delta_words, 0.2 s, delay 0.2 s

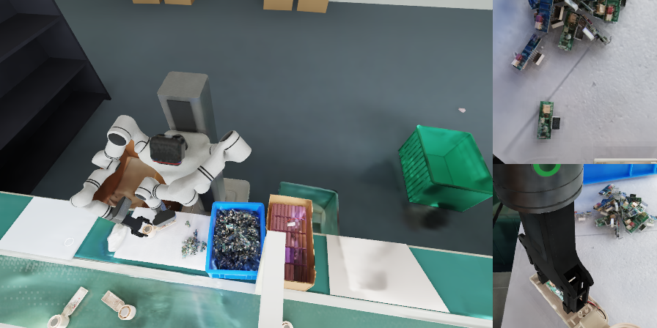R -494 1115 410, 59 80 -8, -14 0 -99, 52. L -407 1134 462, 0 100 0, -86 0 -50, 43. Camera 1197, 0 81 59, 100 0 0

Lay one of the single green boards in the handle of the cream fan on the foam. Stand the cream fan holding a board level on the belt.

R left 2 down 1 tipaway 0 close 40 L right 26 up 31 near 2 tipaway 1 cw 17 open 2
